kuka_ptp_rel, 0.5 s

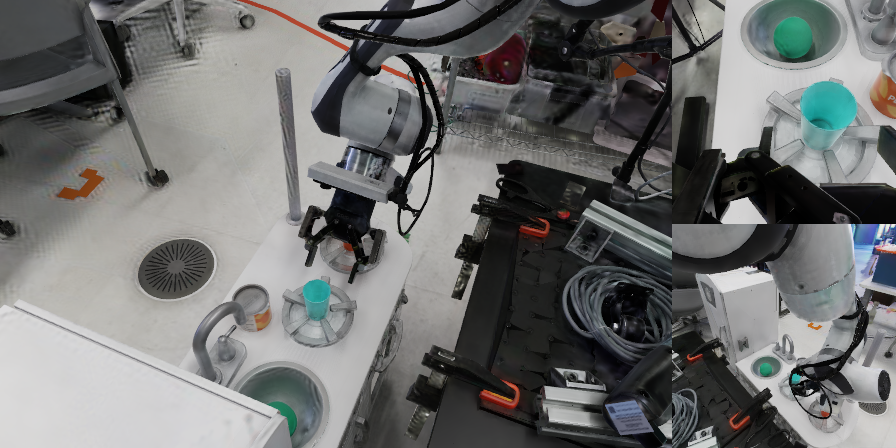R joints -22 75 2 -81 52 124 29, 570 -42 92, 2 74 -68, 100 -3 -1, 79. Camera 345 430 813, 27 -60 -75, -91 -41 0

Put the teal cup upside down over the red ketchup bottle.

PTP_REL {A1 1.89, A2 3.97, A3 1.07, A4 3.40, A5 0.84, A6 1.97, A7 0.87}
GRIP(70.2)
